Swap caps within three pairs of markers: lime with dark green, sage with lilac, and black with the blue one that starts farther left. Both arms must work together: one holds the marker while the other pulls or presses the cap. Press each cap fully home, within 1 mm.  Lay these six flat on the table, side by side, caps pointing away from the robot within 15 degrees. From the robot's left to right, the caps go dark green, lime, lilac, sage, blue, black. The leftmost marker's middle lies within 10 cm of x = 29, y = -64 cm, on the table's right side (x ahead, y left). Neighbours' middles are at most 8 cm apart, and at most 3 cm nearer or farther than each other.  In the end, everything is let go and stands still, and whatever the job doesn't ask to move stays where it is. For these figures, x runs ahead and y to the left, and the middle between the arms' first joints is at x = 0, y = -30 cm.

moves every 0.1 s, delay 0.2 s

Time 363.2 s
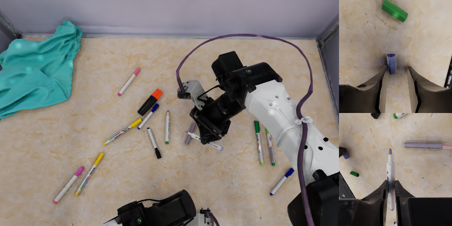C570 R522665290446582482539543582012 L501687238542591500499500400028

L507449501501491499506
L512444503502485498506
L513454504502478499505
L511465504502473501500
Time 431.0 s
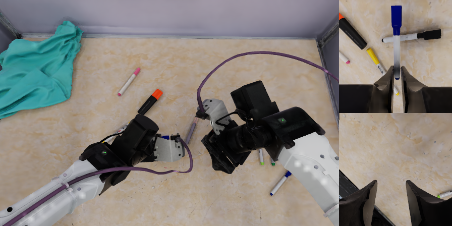C570 R532659275455589504562528573048 L480676290530585544509544410008

L521465499526526491492
R495500500499498502500 L523465498526527489492
R491501500498495503500 L524465498526527488492
R479503501495489506500 L525465497525527487492
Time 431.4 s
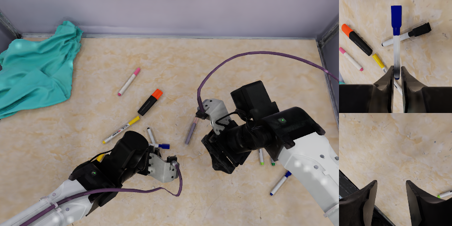C570 R532659275455589504562528573048 L480676288540577549489557419008

R469504501493484508500 L526465497525526486492
R471504502493485508500 L524463500521520487492
R473504500493487507500 L527463500518515488492
R478503498494489507500 L529463500516511488492
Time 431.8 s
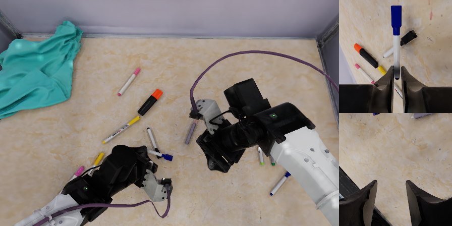C570 R527661276452588498556532577048 L483678284555569547474568431008

R478502499495490506500 L529466498514509489492
R480503499495490506500 L526472495511508490492
R485502498495492505500 L520475497509505491492
R488501499496494504500 L517478498507503492492
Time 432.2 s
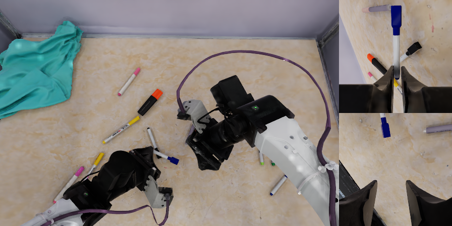C570 R521662276449585490547538580048 L488675283563562547471575441008

R490501499497496503500 L516481498506502493492
R490501499497496503500 L516483498505502494492
R490502500497496503500 L515483499505501495492
R490503501497497503500 L514482500505500495492
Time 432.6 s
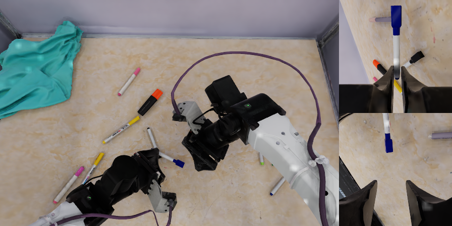C570 R519663275448585486544540581048 L492674281566559546470577444008

R491503501497497503500 L512480501505499494492
R491501502498497503500 L510478504505498494492
R492500502498497503500 L508477506505498493492
R492500503499498503500 L507477507505497493492
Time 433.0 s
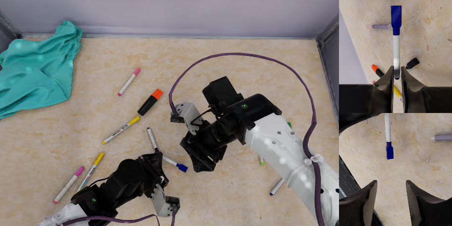C570 R519664274448584485543541581048 L494676279567560544468577445008

R493500503499498503500 L508477506505498493492
R493499503499498503500 L508477506505498493492
R494499503499498503500 L507479506504498494492
R496499501 L506481505504499495492
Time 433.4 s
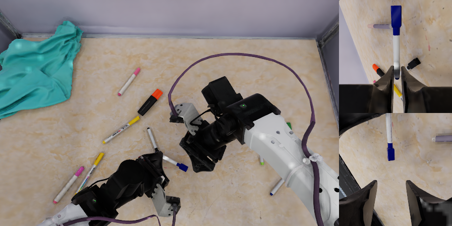C570 R518664274448584484542541581048 L495675279567559546469578445008

R498499499 L504483504503499496492
L504485504503500496492
L503489503502500497492
L502496501
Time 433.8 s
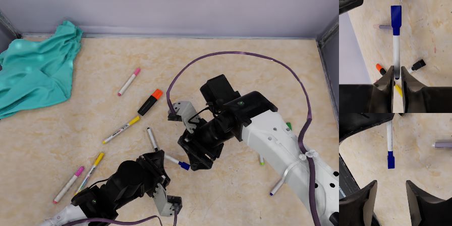C570 R516664275446582483540543581048 L496672280568556547472580446008

hold
L499502499
L499503499
L499502500
